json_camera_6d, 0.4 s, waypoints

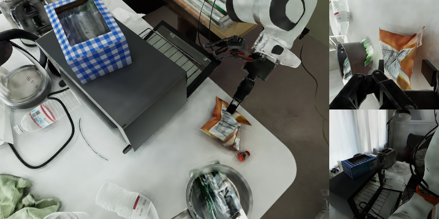R 195 0 618, -47 85 22, 34 -5 94, 59. Camera 610, -2 -45 -89
{"arm": {"position": [0.195, 0.000, 0.618], "rotation": [-0.812, -0.520, 0.264, 0.339, -0.052, 0.939], "gripper": 0.059}}

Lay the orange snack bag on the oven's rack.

{"arm": {"position": [0.187, 0.022, 0.622], "rotation": [-0.816, -0.510, 0.272, 0.353, -0.067, 0.933], "gripper": 0.060}}
